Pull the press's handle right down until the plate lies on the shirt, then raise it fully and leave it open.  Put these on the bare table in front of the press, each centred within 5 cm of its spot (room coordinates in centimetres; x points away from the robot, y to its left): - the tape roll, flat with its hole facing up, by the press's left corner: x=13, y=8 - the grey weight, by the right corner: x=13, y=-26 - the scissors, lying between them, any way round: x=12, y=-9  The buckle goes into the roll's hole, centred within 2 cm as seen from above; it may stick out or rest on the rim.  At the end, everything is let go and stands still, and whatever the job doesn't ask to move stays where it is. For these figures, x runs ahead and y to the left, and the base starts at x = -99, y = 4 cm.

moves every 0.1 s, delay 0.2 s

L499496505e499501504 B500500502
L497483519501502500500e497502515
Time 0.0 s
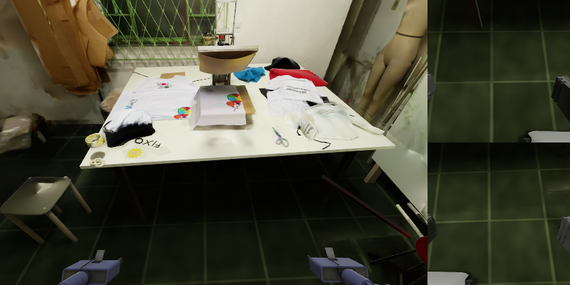C540 R603714334499580561600501500082e609647203 L395717332501580560600499500082e389646203 E500540

L496465537503504500500e493503529
L495448552504506500500e489503543
L496431561504509500500e487500555
L500412565506512500500e484496564
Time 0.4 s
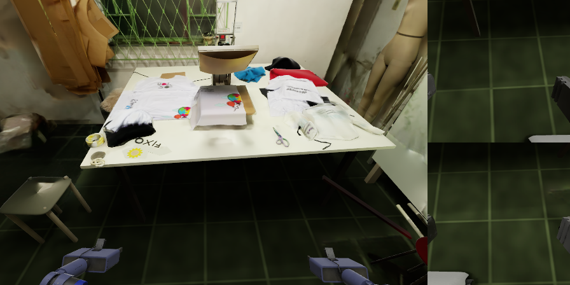C540 R603714334499580561600501500082e609647203 L394700349507578563600499491082e386646217 E500540

L505395563508516500500e482490569
L510382556510521501500e481482574
L513372544512524504500e480475574
L516366529514526506500e480467573
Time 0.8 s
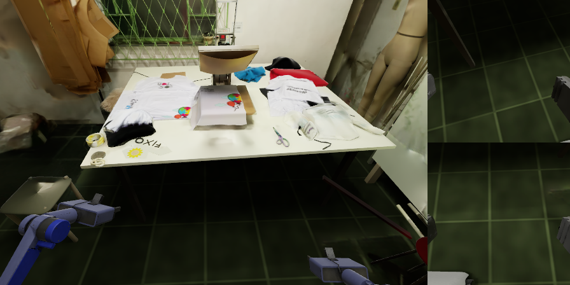C540 R603715334499580561600501500082e609647203 L397661371522571567594502467082e379642241 E500540

L518366512515529508500e481461569
L517373495516529510500e481456562
L514383482517528512500e482454554
L511399474517526514500e484454545
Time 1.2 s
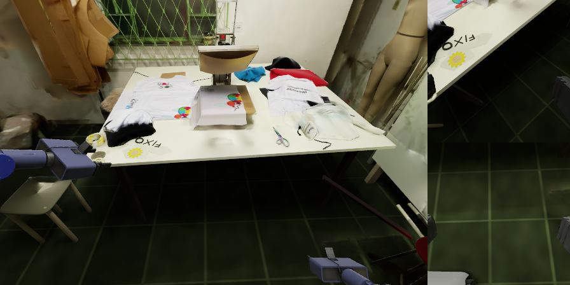C540 R603715334499580561600501500082e609647203 L406600375546559566565528430082e370625271 E500540

L508417470516523514500e486458536
L504436470513518513500e489464527
L501455476510512510500e492472519
L500475486506507506500e496484510
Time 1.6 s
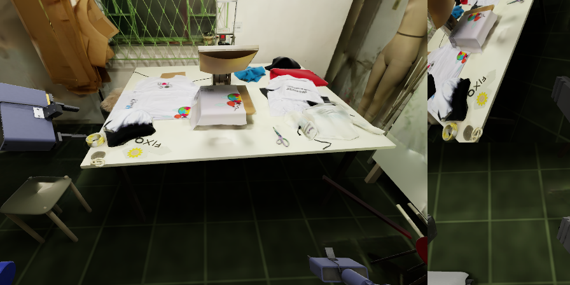C540 R603715334499580561600501500082e609647203 L409568362555556562532554423082e365610285 E500540

L499490496502502502500e499493504
L499498500
hold
hold
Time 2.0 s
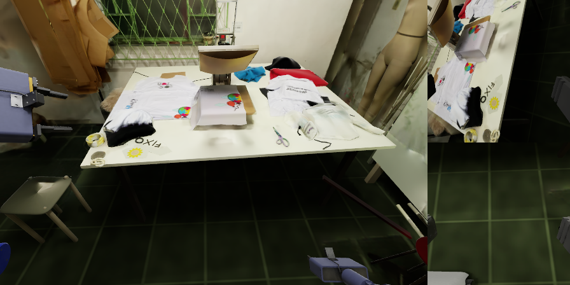C540 R603715334499580561600501500082e609647203 L409564360556555562527558423082e364606289 E500540

hold
B505500496
B510500493
B515500490
B518499488
B518499487
B518499487
B518499487
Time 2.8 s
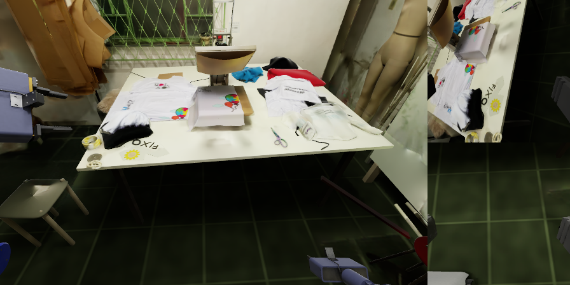C540 R604717333500580561600501499082e609649201 L410566360556555561527558423082e365608289 E500540

B518499487
B519499487
B519498487
B519498487
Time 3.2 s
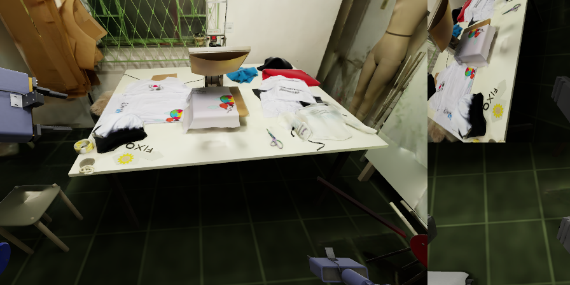C541 R605721330500580561600501499082e610653199 L411570357556555562527558423082e365612286 E500540

B519498487
B518499487
B518499487
B518499487
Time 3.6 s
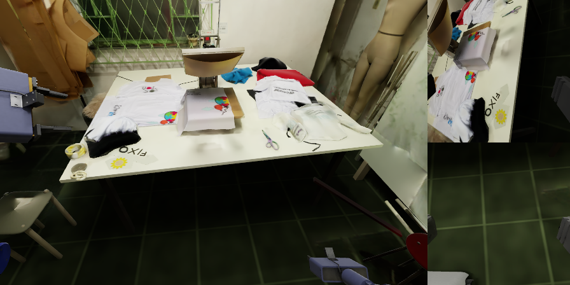C540 R604720332500580561600501499082e609652201 L410569360556555561526558423082e364611288 E500540

B518498487
B519498488
B519498488
B519499487
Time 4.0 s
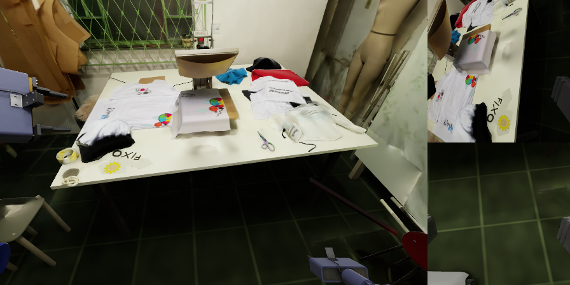C540 R604718333500580561600501499082e609651201 L410567360556555561526558423082e364609289 E500540

B519499487
B519499487
B518498487
B518498487
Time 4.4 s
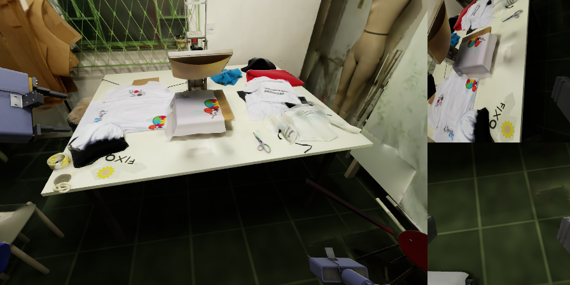C540 R601720334500580561600501498082e605652203 L408569364557555561526558423082e361611293 E500540

B518498487
B519499487
B519499487
B519499487
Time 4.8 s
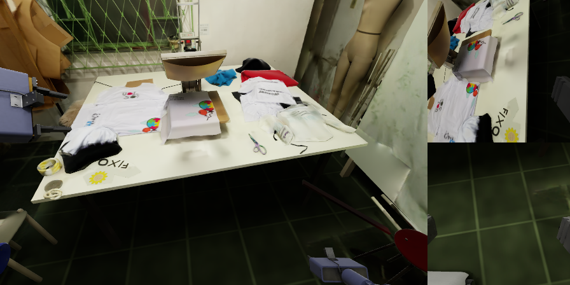C540 R606715333500580561600501499082e611647202 L412564361556555561527558423082e366606289 E500540

B519498487
B519498487
B519498487
B518499487
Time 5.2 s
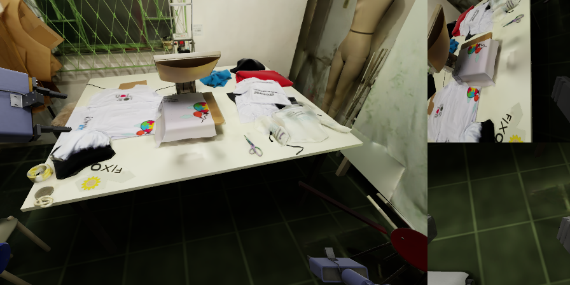C540 R606718332500580561600501499082e610650200 L412567360556555561526558423082e366609288 E500540

B518499487
B518499487
B519498487
B519498487
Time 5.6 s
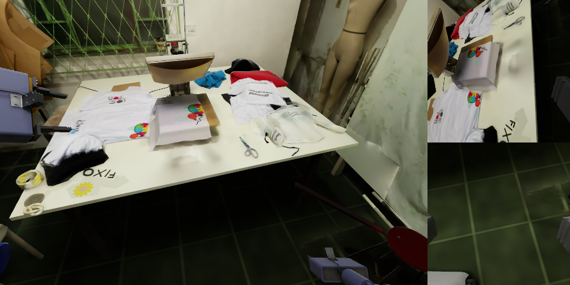C540 R606717332499580561600501500082e612650201 L412566359556555562527558423082e367609287 E500540

B519498487
B519499487
B519499487
B519499488
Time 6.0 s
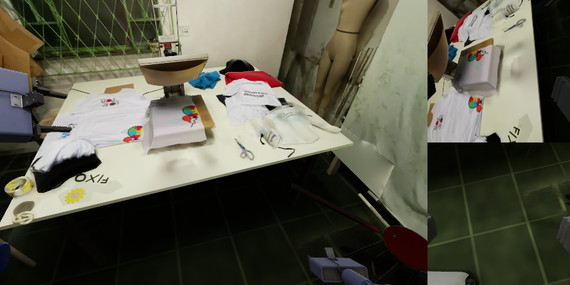C540 R605717331500580561600501499082e610649199 L411566358556555561526558423082e365608287 E500540

B518499487
B518498487
B518498487
B519498487
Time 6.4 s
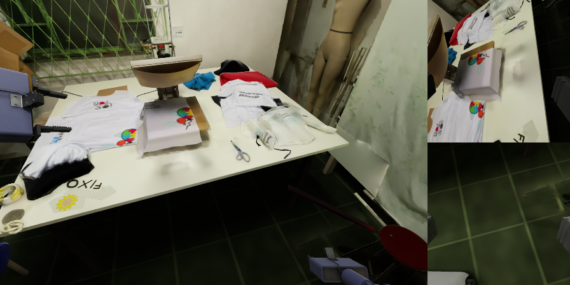C540 R603718332500580561600501499082e607650201 L409567360556555561526558423082e363609289 E500540

B519499487
B519499487
B519499487
B519499487
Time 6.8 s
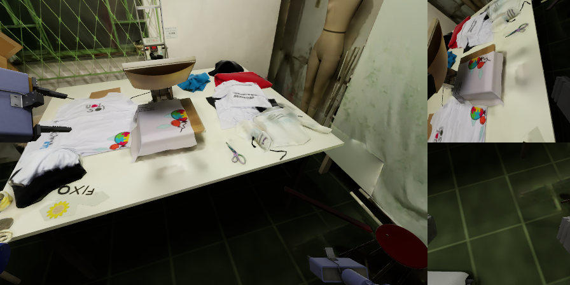C540 R605716331500580561600501499082e609649200 L411565360557555561526558423082e365607289 E500540

B519498487
B519498487
B518498487
B518499487
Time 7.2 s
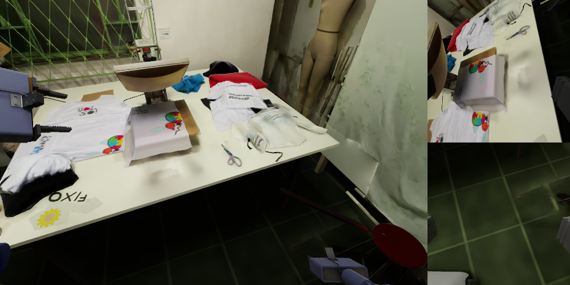C540 R606718331500580561600501498082e610651200 L413567360557555561526558423082e366609290 E500540

B518499487
B519499487
B519499487
B519499487
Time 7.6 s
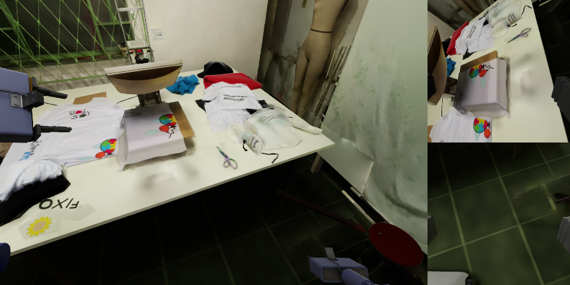C540 R603717332500580561600501498082e606649201 L409566362557555561526558423082e363608291 E500540

B519499487
B519499487
B519498487
B519498488
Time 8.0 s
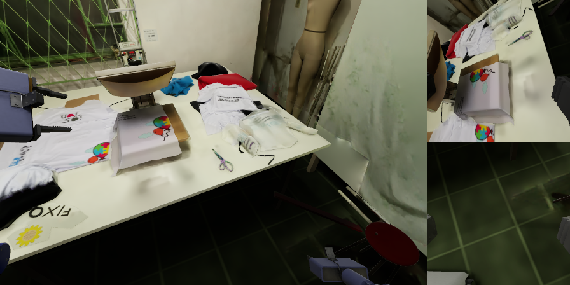C539 R605716336500580561600501499082e609649204 L411565364557555561526558423082e365607293 E500540

B519498487
B519499487
B519499487
B518499487
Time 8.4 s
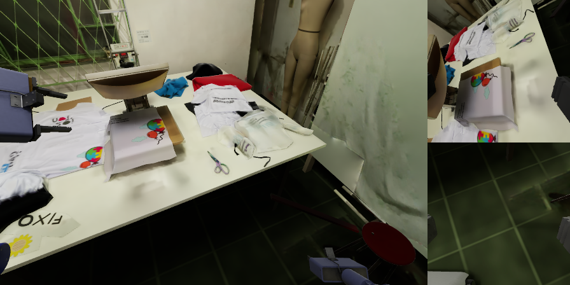C540 R607721328500580561600501499082e611653197 L413570356556555561526558423082e367612285 E500540

B518499487
B519499487
B519499487
B519499487
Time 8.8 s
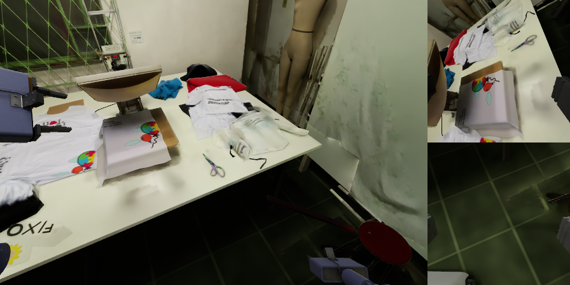C540 R605722333500580561600501499082e610654202 L412570360556555562527558423082e366613289 E500540

B519498487
B519498487
B519498487
B519499487
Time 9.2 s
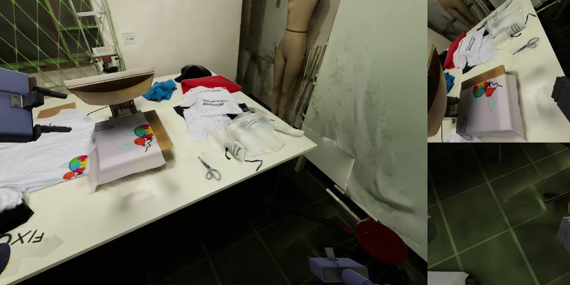C540 R606718331500580561600501498082e609650200 L413567361557555561526558423082e366609290 E500540

B519499487
B519499487
B519499487
B519499487
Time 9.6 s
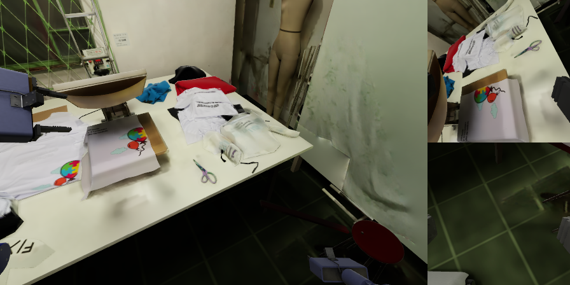C540 R604717331500580561600501499082e609649200 L411566360557555561526558423082e364608289 E500540

B519499487
B519499487
B519499487
B519499487
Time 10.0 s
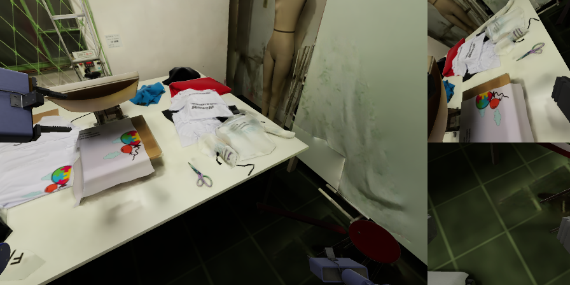C540 R605719332500580561600501498082e608652200 L411568362557555561526558423082e365610291 E500540

B518499488
B518499487
B518498487
B519498487
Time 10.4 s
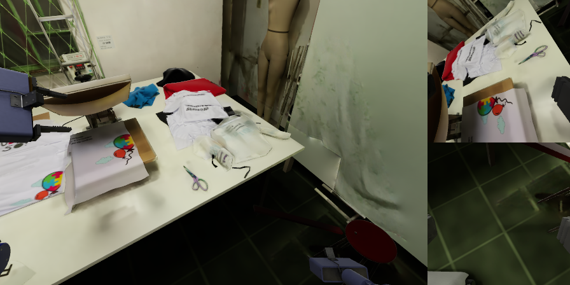C540 R608716330500580561600501498082e612648199 L415565359557555561526558423082e368607288 E500540

B519499487
B519499487
B519499487
B519499487
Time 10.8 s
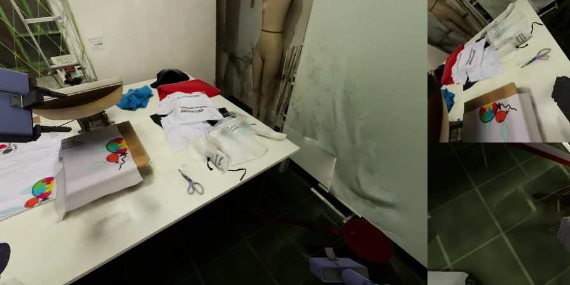C540 R603717330501580560600501497082e604649199 L409566362558555560525558423082e362608292 E500540

B519499487
B519499487
B519499487
B519499487
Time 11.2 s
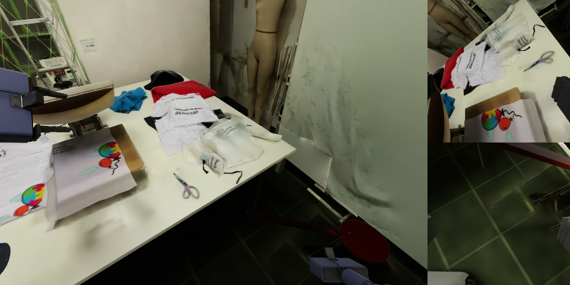C540 R604717331500580561600501499082e609650200 L410566359556555561526558423082e364609288 E500540

B519499487
B519499487
B519499487
B519499487
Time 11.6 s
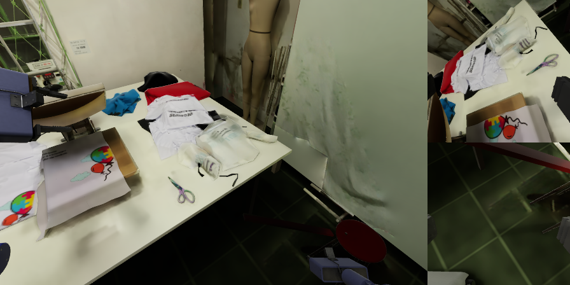C540 R605717332500580561600501499082e610649200 L411566359556555562527558423082e365608287 E500540

B519499488
B519499488
B519499487
B519499487
